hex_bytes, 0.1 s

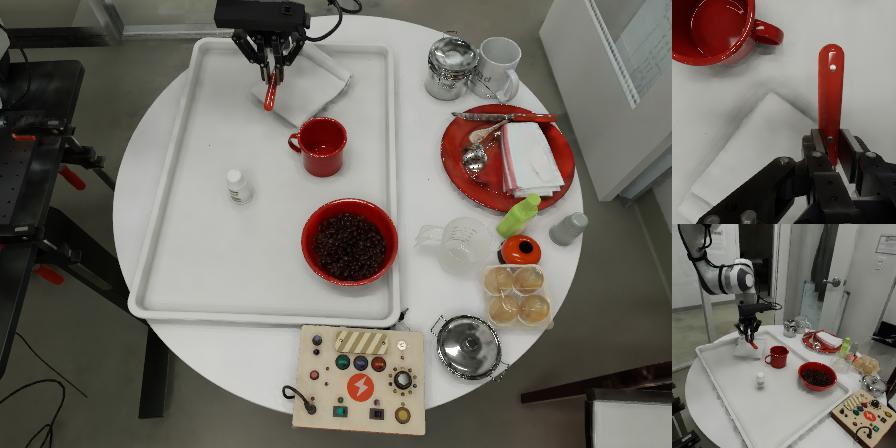R -122 619 626, -3 98 -19, -100 -1 8, 13. Camera 741, -1 89 45, 100 1 0

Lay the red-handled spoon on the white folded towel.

7877C68377FD80883FFFF
